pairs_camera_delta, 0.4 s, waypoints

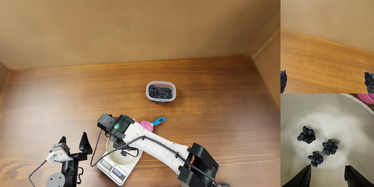R -55 225 724, 2 47 88, 100 2 -3, 36. L -269 177 667, -10 -84 54, 96 -22 -17, 88. Camera 865, -1 -47 -88

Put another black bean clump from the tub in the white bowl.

R: position x=+8 y=-44 z=-37 rotation rx=+0.9 ry=+0.4 rz=+1.8 grip=+1 | L: position x=+0 y=+0 z=+0 rotation rx=+0.1 ry=+0.0 rz=+0.0
